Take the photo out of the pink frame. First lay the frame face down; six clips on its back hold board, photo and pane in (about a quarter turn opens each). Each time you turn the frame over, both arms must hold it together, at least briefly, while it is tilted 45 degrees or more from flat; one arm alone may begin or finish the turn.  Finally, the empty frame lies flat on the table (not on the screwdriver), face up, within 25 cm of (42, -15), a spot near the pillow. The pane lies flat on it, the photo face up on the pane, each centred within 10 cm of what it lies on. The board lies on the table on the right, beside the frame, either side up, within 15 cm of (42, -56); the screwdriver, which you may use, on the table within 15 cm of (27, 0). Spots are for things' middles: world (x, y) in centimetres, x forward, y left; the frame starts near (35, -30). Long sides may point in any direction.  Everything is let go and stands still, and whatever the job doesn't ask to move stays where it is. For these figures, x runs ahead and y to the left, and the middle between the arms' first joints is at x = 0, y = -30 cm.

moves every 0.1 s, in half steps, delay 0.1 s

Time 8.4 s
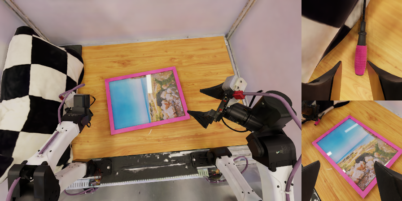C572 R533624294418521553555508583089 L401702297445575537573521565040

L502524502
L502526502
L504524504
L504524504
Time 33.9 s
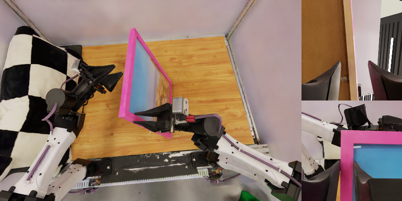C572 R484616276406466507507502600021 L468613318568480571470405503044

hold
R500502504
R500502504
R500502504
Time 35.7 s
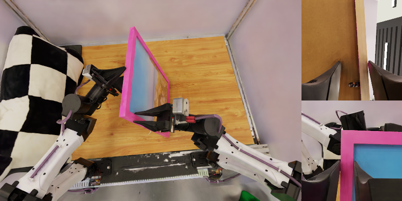C572 R484616277407465508508501600021 L477614317562478575463407503044

R498506498 L521470494
R498506496 L523470494504504498500
R498506496 L521470492506506501494
R497506494 L519472490506508501494
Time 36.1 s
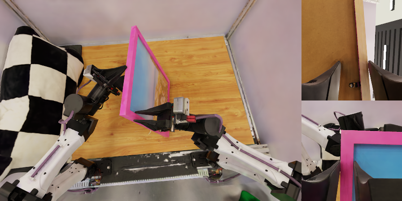C572 R484615278407464509509501600021 L478614318560477577462408503044

R497508492 L519474488506508501495
R497508492 L519476488504508500500
R497508492 L519476488504510500500
R497508492 L515478488506510501500
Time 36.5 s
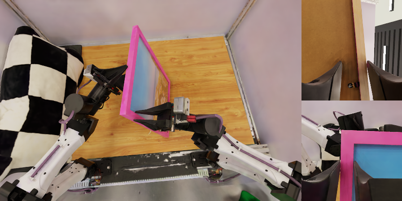C572 R485615278407464509509501600021 L479613318560478577462408503040

R497510492 L511480487506508501492
R497512492496496496490 L509482487506506501492
R497512492496496496490 L507482487506506501494
R497512492496496496490 L507488489504506500500
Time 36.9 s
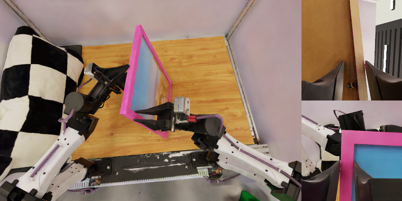C572 R485615278407464509510501600021 L479612318561478576463407503034

R497512494496496496490 L505490488504506498500
R497512494496496496490 L503490488504504498500
R496512496496498496490 L503490490504504498467
R496512498 L503490492504504498467
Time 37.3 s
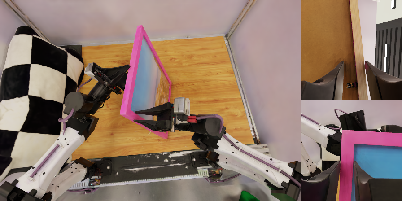C572 R484615277407464508509501600022 L480611318562477575462407502024

R498508498 L503496494502502500477
R500504502 L500504498500500500486
R500504504 L498504500500498500486
R499502506 L496504502500498500486
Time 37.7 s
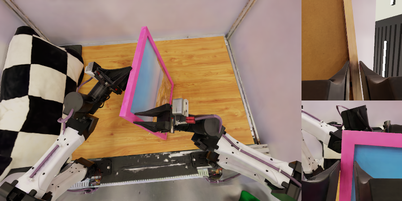C572 R484616276406466506507500600022 L481610317564476573462407502015

R501502506 L496504502
R501500506 L494504501
R501500506 L494504501
R501500506 L494504501
R501500506 L496504502
R501500506 L496504502
R501500506 L496504502
R501500506 L496504502
R504500502498502502522 L496504502
R506498501498502500522 L496504504
R512496501498502500520 L496504504
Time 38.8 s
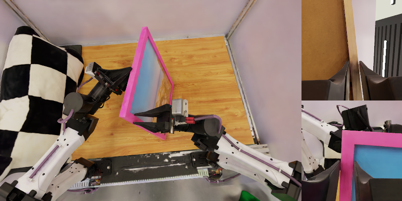C572 R484615275407464505505501600040 L482611315565476572463407503015

R515504510 L489500511500494500490
R522510518497504494500 L489500511500494498490
R528514523497506492500 L489500511500494500490
R539514526495506489500 L472482503501486510490
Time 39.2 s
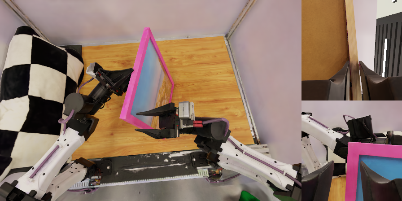C572 R488611273408461503504499600042 L482611315565476572463407503015

R548516525493506487500 L454462495504478521490
R558536540489510475500 L441446488505472529490
R563554555484516460500 L435430487509470533490
R548566557480516456500 L444428494511472527490
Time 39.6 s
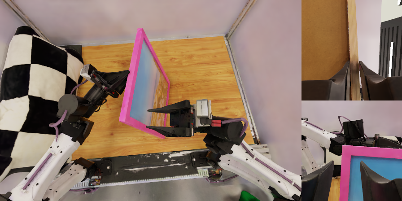C572 R498607276408461507509496600042 L477609313563484576473404502014

R548570557477516451500 L454430497511476527490
R550580560475516447500 L462428494511480527490
R546582557475516449500 L471430493510484523490
R556582558475518449500 L477434494509486527490
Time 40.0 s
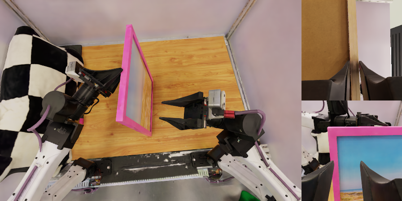C572 R507608283405476517518499598042 L473605313559493581488401500014

R561584553475516447500 L485436494509490529490
R555580548477514453500 L488438495509492525490
R563580551475518453500 L496446498509492527490
R565590549471518451500 L504454500509494529490
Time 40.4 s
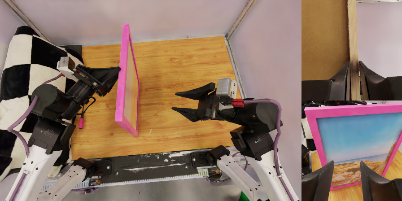C572 R516610289404492527527498596042 L472604313557503582504400501014

R554584540472514457500 L504452500510494521490
R560590542468518456500 L524468501509496525490
R561600535464518456500 L542480502507496529490
R563598531462520458500 L564490505505494531490
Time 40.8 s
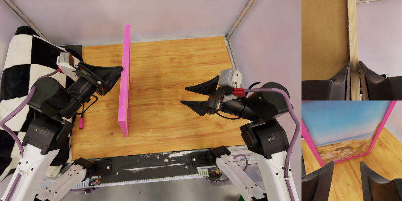C572 R523615296407510536536500593042 L476605312556512582519402501014

R564592523464522460500 L569500511503492530490
R555588512466520464500 L559504514503490524490
R552588507463522466500 L554512520501488524490
R550588507463524468500 L554520524499486526490
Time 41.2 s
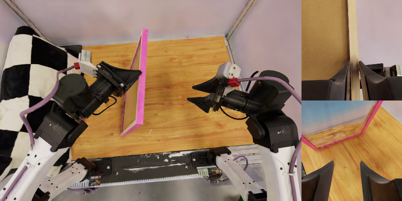C572 R530621299413527542544503590042 L489608312557520580533406500014

R548584507463526470500 L552524526497486526490
R546586505463528472495 L554532524497486528490
R544584503461528472495 L552538524495486528490
R542580498463528474500 L548540523495486528490
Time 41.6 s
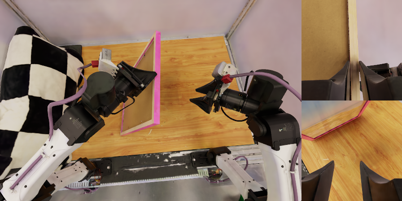C572 R535628300422540548555507583038 L501612313554526580544410500014

R543584496459528474500 L548550521495486532490
R541586492457530473500 L546560521494486534490
R537580492458528478500 L534556520493486531490
R539584490456530475500 L522572518492486535490
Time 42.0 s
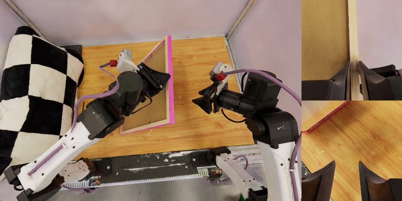C572 R538635301432552551565511575038 L512618314551532580554416500014

R543590490455534473500 L512586517492486541490
R539582490458528476500 L501580514492486537490
R542588486454530475495 L492600515491486545490
R546592485452532475495 L487610513491488549490
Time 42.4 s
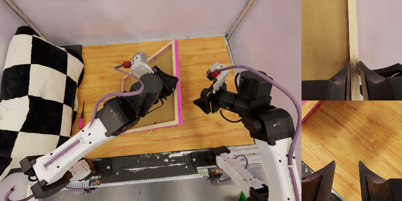C572 R541640301442562553575513565037 L518626314546538580563423500014

R540586482456528477500 L481596512491488543490
R542588480454528475500 L477602510491488543490
R542592478455528473500 L473608505491490543490
R543592476454526475500 L474604503494490542490
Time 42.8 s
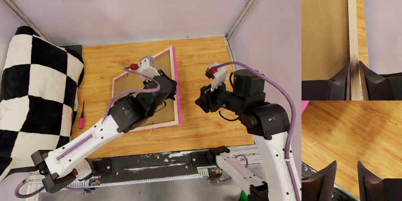C572 R544646302453571552583515554033 L517637316538546580575433503014

R543594474453528473500 L474614503493490544490
R545596471451528473500 L471618507493490544490
R543592470453528473500 L471608507496490542490
R546594469451528473494 L471606507496490540490
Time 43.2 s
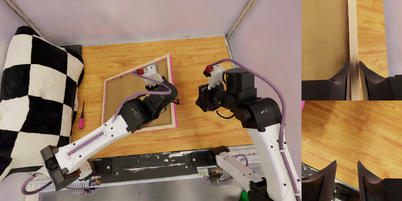C572 R547652303465580548589514542033 L516653315529554579585448504014

R548592467451528473494 L475602507498490538490
R548588465453526473500 L477594508500490534490
R548590463451528473500 L479598510500490534490
R550588461451528471500 L479598510500492534490
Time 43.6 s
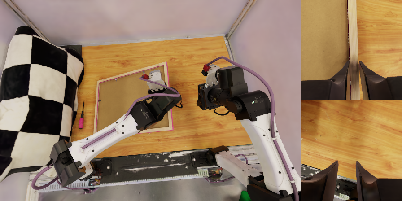C572 R550659303475588542595512530028 L515667315521560577592461505014

R549584459453526471500 L479590512503490532490
R551584457451526471500 L479592512503492532490
R551582455451528471500 L481592512502492534490
R549578453451526473500 L483588512505492533490
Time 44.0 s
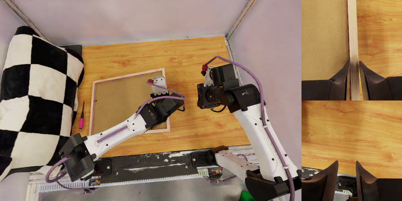C572 R553666304487593533598508517028 L514681315513563576596474505014

R545566452456520475500 L485590512505492533490
R539550450464514480500 L485586510505492531490
R537538452469508485500 L487572511505492529490
R533534451471506487500 L487562511505490525490
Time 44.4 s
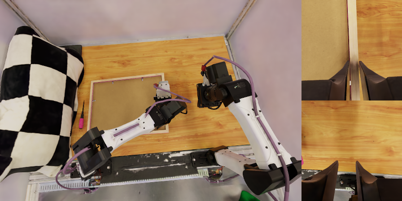C572 R555670304493596528599505510028 L514695315505565576599487505014

R533534451471504487500 L487548511506490521490
R533534451471504487500 L489534511506492519490
R529530455473502487500 L491518513507492513490
R522520464481500490500 L492510515507490511490
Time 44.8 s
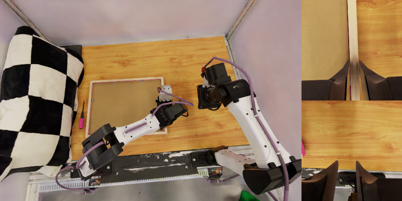C572 R557673301496598521600502508028 L513704314500566575600495504014

R513508475488500495500 L494506515507490511490
R507502487494498497500 L496506516509490511490
R503498494 L497506514509492511490
L497506512507492511490
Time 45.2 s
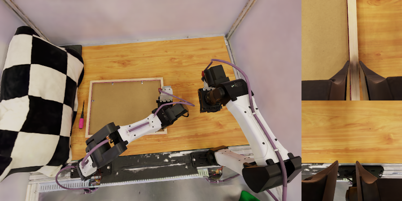C572 R558675298499599515600500507028 L514706315498566575600497505014

L495512510507492511490
R498498504 L495514510505492511490
R498498504 L493514507505494511490
R498498504 L493514505503494510490
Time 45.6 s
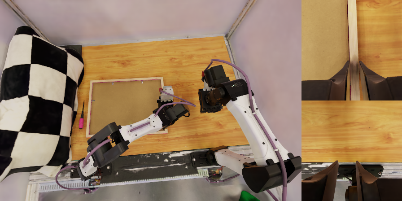C572 R559675297499599515600500508028 L514706316497564577600498506014

R498498504 L492512503503494508490
R500498504 L492514503503494508490
R500498504 L492514503501494508490
R500498504 L492514503501494508490
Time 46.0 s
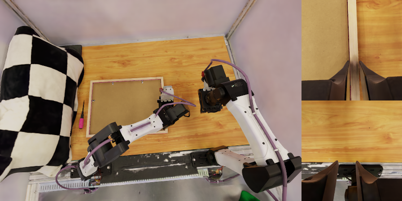C572 R559675297499599515600500509028 L514706316496563577600499506014

R498498504 L490514501499496508490
R498498504 L486514497497496506490
R498498504 L487514493495498506490
R498498504 L487512493495498506490
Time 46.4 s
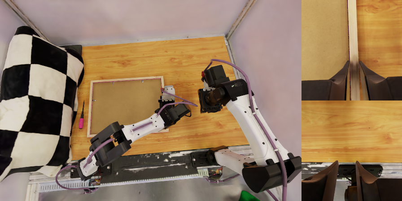C572 R559675298499599515600500509028 L515706318495562578600500507014

L487512493495498506490
L487512493495498506490
L487512493496498504490
L489512493496498504490
L489512493
L494506495496498504521
L500500496496498504521
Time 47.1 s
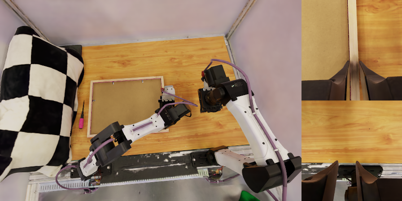C572 R558675298499599516600500509028 L515706318494562578600499508014

L501496492496500504519
L499492488495504506500
L499480474497506506500
L502466460497506506500
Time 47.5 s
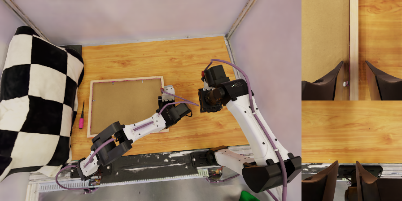C572 R558675298499599516600500509028 L515706317491562578599499511034

L506446442498508504500
L511428431496508502500
L513414429496508498500
L518400440501506492500
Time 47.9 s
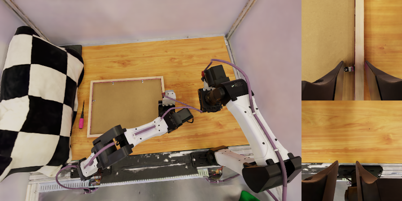C572 R558675298499599516600500509028 L513706308487564576599508511034

L493408471495520493500
L468416503490532497500
L443430524484544500500
L436444538481552504500
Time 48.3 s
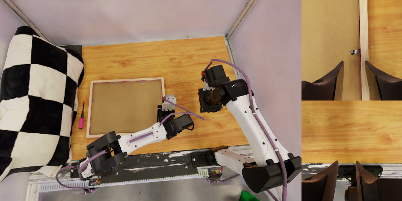C572 R558674298499599516600500509028 L507700303489568572599513503034

L445454541481560504500
L456460536481566504500
L460460534481570504500
L460456536481570504500
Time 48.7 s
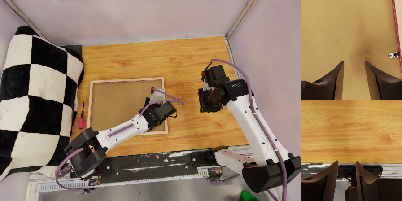C572 R558674298499599516600500509028 L491701307494579562597520483034

L458454538484572502500
L456456536484572502500
L451460531483574504500
L449460531483574506500
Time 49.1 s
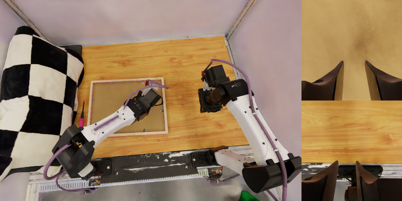C572 R558674298499599516600500509028 L480700312502587550589521460034

R472508495498500500500 L451462525485570505500
R445518490496502500500 L458460522490566503500
R419526486494502499500 L467456525494562499500
R435526489494504499500 L490450523501552494500
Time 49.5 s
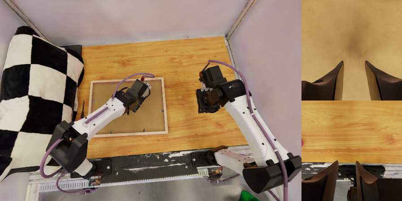C572 R552675296497599516599501511028 L468702313504594535577520439034

R439534490492508497500 L487448529503550492500
R437536489490512495500 L482446534503550492500
R421542486490508495500 L470446539503550494500
R437536487490506495500 L482448536507542493500
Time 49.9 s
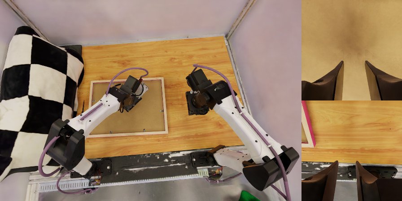C572 R541678294497599512599502511028 L460702314505596527567517428034

R438534494494510495500 L478454534505544494500
R434530493494512495500 L477458530503548494500
R417534489494508495500 L464458534498550496500
R435530491494506495500 L474462536503542494500
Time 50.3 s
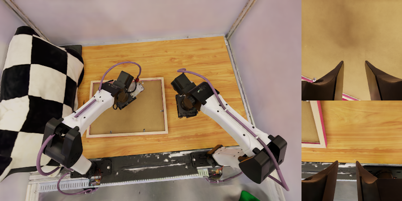C572 R531682292498600509599501510028 L453700315505598520557514419034

R437532491494508495500 L469468531500544496495
R435530491494510495500 L467476527498548496495
R417534487494508495500 L455476527496550498500
R435532487494506495500 L469476531500542496500
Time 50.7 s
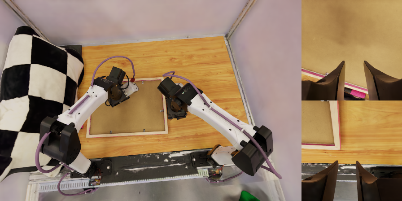C572 R520685291498600507600501509028 L444699316503599513546510412029

R437534487494506495500 L465476530500544496500
R435532487492508495500 L465476528498546496500
R417536483492506495500 L452476531496550498500
R436534481492504495500 L465476528498540496500
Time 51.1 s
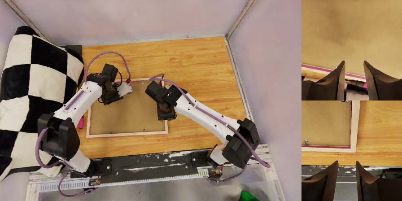C572 R510688290499600506600501508028 L435699318501600507535506407029

R436534477490506495500 L461478528498542496495
R436532479490506495500 L461478526498546498495
R424534480490506495500 L453478529498546498500
R442536474489504493500 L459478528500540498500
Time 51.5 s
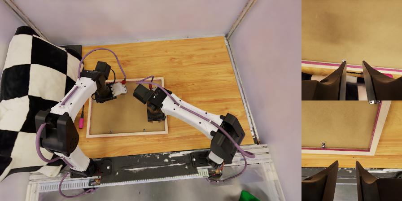C572 R498691289497600504600502507028 L427699319499600499523500403025

R461542474489504491500 L467490529502534496500
R474540479491504491500 L477496528505530494500
R478540484493504493500 L483502528507528495500
R480542482495502493500 L485502529509524493500
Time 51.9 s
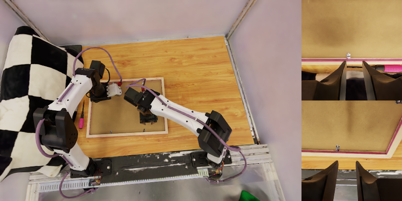C572 R492695287499600501600501506028 L421701319497600495516495401025

R482538484495502493500 L489500529511522493500
R483536486497502494500 L493500529511520493500
R483534488497502494500 L495504530511518493500
R485532486497502494500 L495506530511518493500
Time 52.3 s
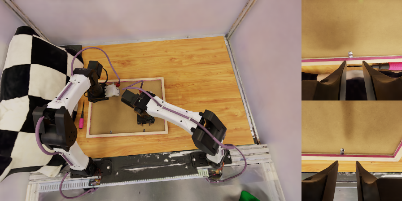C572 R489698286499600501600501505028 L418702319496600494513494401025

R487532489497500494500 L495504530511518491500
R489530489497500494500 L495502528513516491500
R493528489497500494500 L499498526513516491500
R497524490497500494500 L503498524513516491500
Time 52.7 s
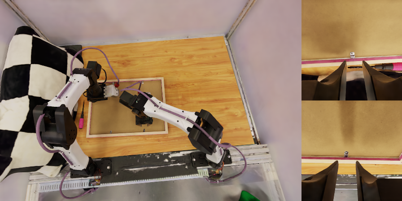C572 R487700286499600501600501505028 L417703320496600493512494401025

R499520488497500494500 L507496525513514491500
R501518488497500494500 L508494523511514491500
R501520488497500494500 L508494523511514491500
R501520488497500494500 L508494523511514491500
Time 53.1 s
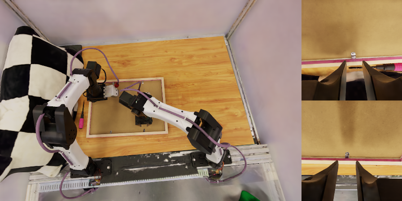C572 R487700286499600501600501505028 L416704321496600494510494401025

R501518490497500494500 L506494521511512493500
R503512492 L508492515509510493500
R502504498 L509492509507506495500
L507488507504504496500
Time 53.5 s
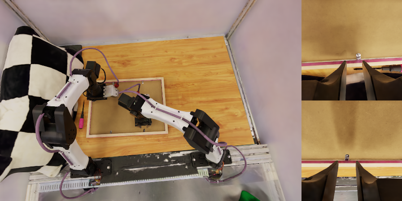C572 R487703284502600499600499505028 L417705323498600497505497400025

R502496500 L504488504
R504498500 L502486502
R504498500 L502488502
R504498500 L500490500
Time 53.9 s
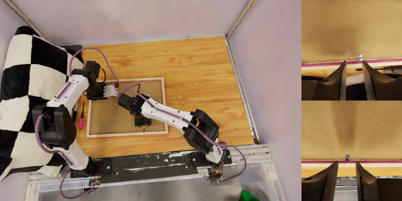C572 R486703284501600499600499505028 L417704323499600498504498400025

R504498498
R504498500
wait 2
R500504496500500500495 L501504492
R499510492500498500495 L501508488
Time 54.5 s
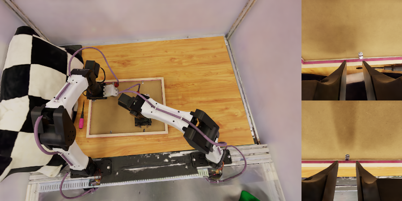C572 R487703284501600499600499505027 L417703323499600499504499400025

R499516490 L500512482
R501524486 L500514478500498500500
R501530486 L499518486
R503538486 L498520498
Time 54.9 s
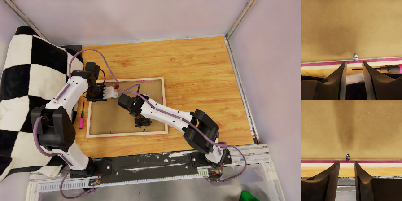C572 R486703284501600500600499506023 L417704320499600497504497400025

R505540488 L498524504
R503542488 L497528506
R503536490498500500494 L498530504
R503530490498500500494 L496532504
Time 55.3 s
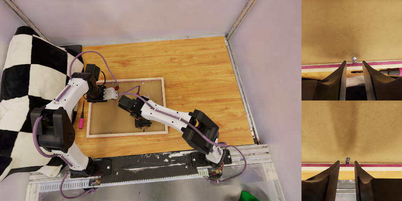C572 R486706283501600500600499505022 L417706320499600499504499400025

R505526490 L496530502
R505524490498500498494 L496528500498498500493
R507524489498500498495 L496524498498498500493
R507522489 L496524498496498500494
